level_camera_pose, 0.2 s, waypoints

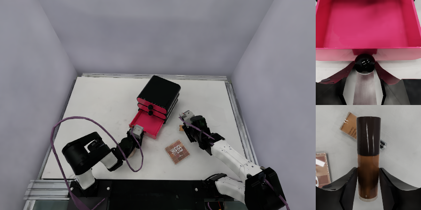R 218 855 380, -11 75 65, 84 -27 46, 32. L -74 900 385, 43 30 85, 89 0 -45, 28. Camera 938, 2 84 55, 100 -3 0
R555714345489575565584473546032 L481725346543530585589500455028

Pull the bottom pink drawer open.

R548710340483573566570462560000 L478726339541534584590501456000
